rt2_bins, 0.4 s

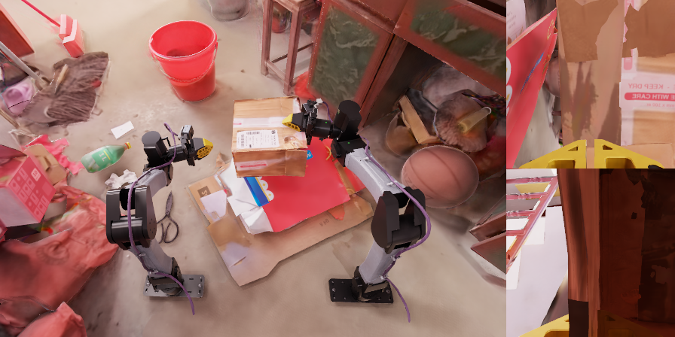R 430 -51 357, 18 98 0, -4 1 -100, 3. L 416 203 256, 32 -95 -1, 4 0 100, 0. Camera -115 21 966, 53 3 -85, 3 -100 -2

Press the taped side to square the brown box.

0 128 128 128 128 128 128 255 107 133 138 128 126 127 255
